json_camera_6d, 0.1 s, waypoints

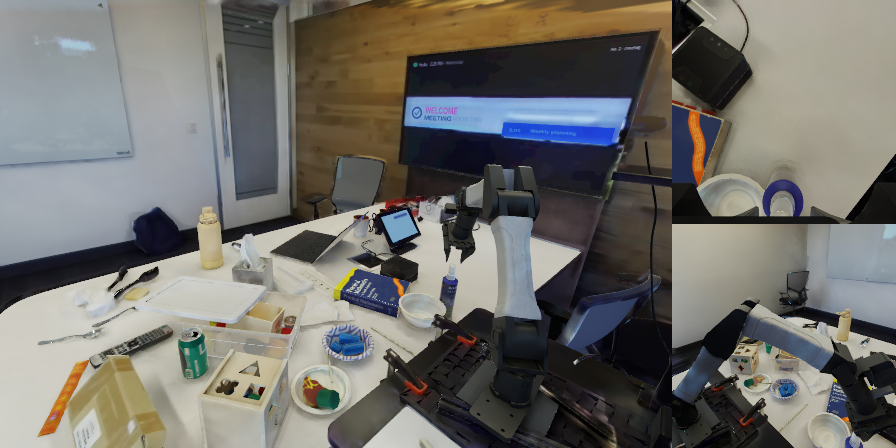R 395 119 1087, 3 63 78, 99 9 -11, 45. Camera 678, 4 -94 -34
{"arm": {"position": [0.395, 0.119, 1.087], "rotation": [0.138, -0.772, 0.620, 0.990, 0.089, -0.110], "gripper": 0.045}}

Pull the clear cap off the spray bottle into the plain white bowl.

{"arm": {"position": [0.392, 0.137, 1.091], "rotation": [0.135, -0.755, 0.641, 0.990, 0.081, -0.113], "gripper": 0.044}}
